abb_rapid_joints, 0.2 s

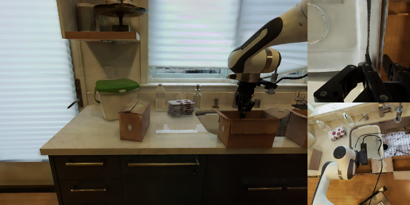R joints -20 2 -16 -120 2 125 -95, 455 -330 127, 3 -3 -100, -84 54 -4, 27. Camera 53 462 434, 79 -53 -30, -55 -83 0
MoveAbsJ [-20.2,2.0,-16.0,-120.1,2.2,124.9,-95.0], vmax, fine, tool0;
g_MoveTo 26.6;

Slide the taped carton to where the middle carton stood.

MoveAbsJ [-20.1,-0.2,-15.9,-116.0,1.3,118.6,-94.3], vmax, fine, tool0;
g_MoveTo 26.4;
